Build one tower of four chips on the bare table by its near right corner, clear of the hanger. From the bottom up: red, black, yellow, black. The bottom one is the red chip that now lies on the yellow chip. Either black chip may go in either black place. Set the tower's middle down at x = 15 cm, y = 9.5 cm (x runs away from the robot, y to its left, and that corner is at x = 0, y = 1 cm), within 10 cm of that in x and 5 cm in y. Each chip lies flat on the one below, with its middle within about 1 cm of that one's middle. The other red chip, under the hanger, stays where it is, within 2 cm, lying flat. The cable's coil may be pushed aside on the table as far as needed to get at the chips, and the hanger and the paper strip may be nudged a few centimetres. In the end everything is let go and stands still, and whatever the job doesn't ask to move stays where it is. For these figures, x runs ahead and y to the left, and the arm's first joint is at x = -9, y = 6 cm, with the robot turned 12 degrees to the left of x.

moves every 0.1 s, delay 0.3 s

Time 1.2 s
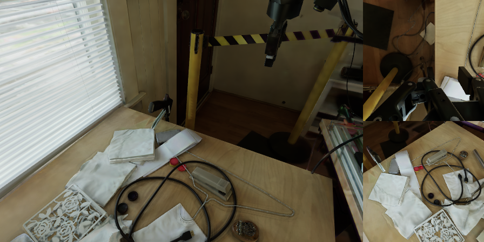C540 R564566393504600501451503413039e658458336

R459532491499515501500
R459532491499514501500
R458533491500514500500
R458533492500514500500
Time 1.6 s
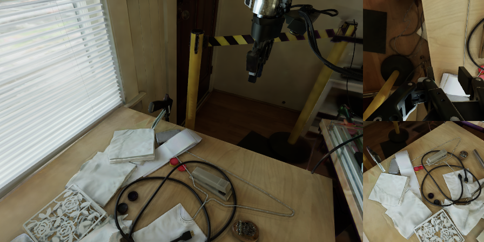C540 R555577390503600501440502420039e647457340

R458534491499515500500
R457534491499515500500
R457534492499515500500
R457534492499514501500
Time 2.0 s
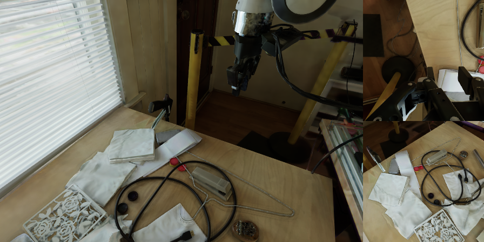C540 R544587387503600501430502428039e634458344

R457535491499514501500
R457535491499514501500
R458535491499515500500
R457535491500515500500
